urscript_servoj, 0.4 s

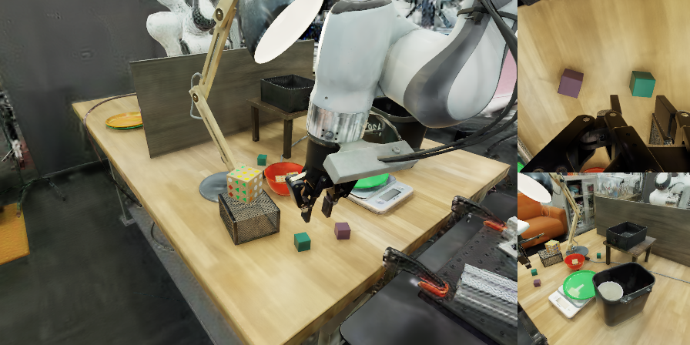R joints 4 9 22 -159 -42 171 81, 329 205 88, 11 -1 -99, 29 96 3, 38. Camera 29 567 434, 69 -53 -49, -61 -79 -2
servoj([0.0635, 0.1519, 0.3776, -2.7792, -0.7276, 2.9843, 1.4190])
rq_move(144)

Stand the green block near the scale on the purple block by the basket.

servoj([0.1553, 0.2479, 0.3164, -2.6835, -0.8118, 2.9279, 1.5898])
rq_move(142)
